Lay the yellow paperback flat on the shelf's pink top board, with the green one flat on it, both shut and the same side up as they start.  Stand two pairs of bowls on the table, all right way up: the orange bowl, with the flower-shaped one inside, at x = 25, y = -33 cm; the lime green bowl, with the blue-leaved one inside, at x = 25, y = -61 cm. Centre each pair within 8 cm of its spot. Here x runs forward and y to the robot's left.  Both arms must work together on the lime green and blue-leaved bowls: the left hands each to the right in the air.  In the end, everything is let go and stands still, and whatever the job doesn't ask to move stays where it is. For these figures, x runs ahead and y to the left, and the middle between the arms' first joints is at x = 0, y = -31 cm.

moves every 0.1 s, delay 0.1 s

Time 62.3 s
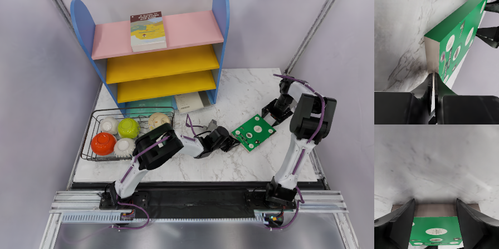C560 R603714373501600499558499419059 L560711345568555549545417532003

R495497497 L503503501
R495497497 L503503501
R495497497 L503503501
R495498496 L503503501
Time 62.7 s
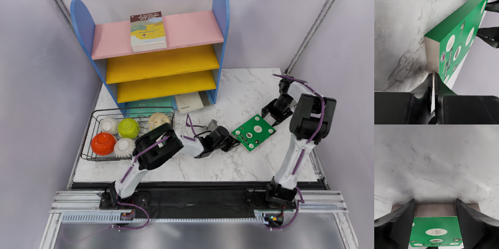C560 R603714373502600499558498419059 L560711345568556548546417532003

R495498497 L503503501
R495498497 L502503500
R495498496 L502502501
R495498496499499503500 L501501501
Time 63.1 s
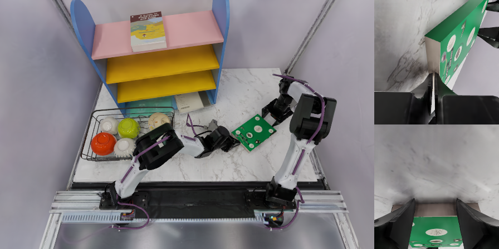C560 R603714373503600499558498418059 L560712345568556548546417531003

R495499496499499503500
R495499497499499503500
R495499497499499503500
R495500497499499503500
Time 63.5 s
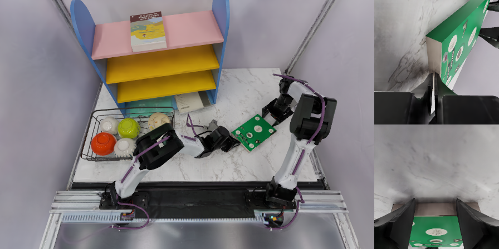C560 R603713373503600499558498418059 L560712345568556548546417531003

R495500497499499503500
R495500497
R495500497 L501499501
R496500497 L501499501
R496500497 L501499501
R495500497 L501499501
R496500497 L501499501
R496500497
R495500497 L502495502
R496500497 L502492502
R496500497 L503489503
R496501497 L503486503
R496501497 L504483503
R496501497 L504480504
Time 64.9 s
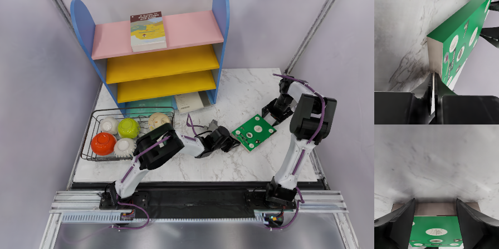C560 R603713373503600499558498419059 L560712344568557547547418532003

R495501497 L504479504
R496501497 L504479504502499498500
R496501497 L504479504502499497500
R496501497 L504479504502499497500
